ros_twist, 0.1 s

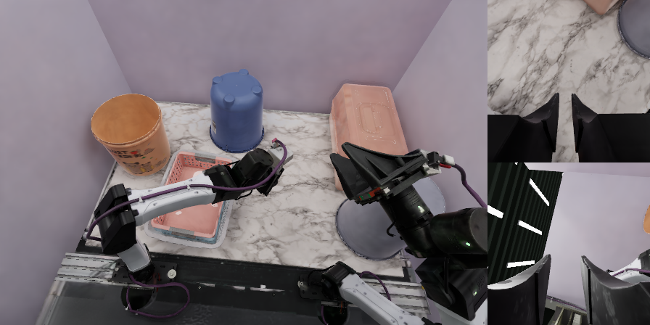R 124 -172 584, 78 55 28, 23 16 -96, 38. L 275 -93 208, 56 -63 -54, -72 -69 5, 17. Camera -137 -14 939, 54 3 -84, 8 -100 2

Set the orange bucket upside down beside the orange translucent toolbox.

right_twist: {linear: {x: 0.000, y: 0.000, z: 0.000}, angular: {x: 0.00, y: 0.00, z: 0.00}}
right_gripper: {position: 0.037}
left_twist: {linear: {x: 0.030, y: 0.142, z: 0.037}, angular: {x: 0.04, y: -0.02, z: 0.48}}
left_gripper: {position: 0.018}
